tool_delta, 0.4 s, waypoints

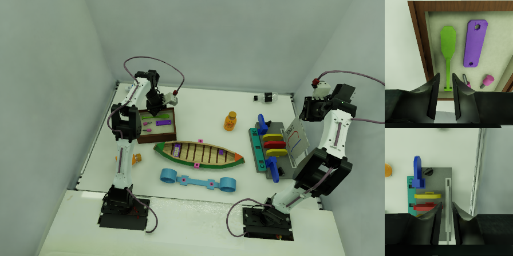R 513 701 553, -2 72 70, 100 0 2, 18. L -182 863 687, 24 97 3, 12 0 -99, 22. Camera 944, 2 83 56, 100 -2 0

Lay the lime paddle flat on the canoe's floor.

R500500500500500500501 L505504497499501501500
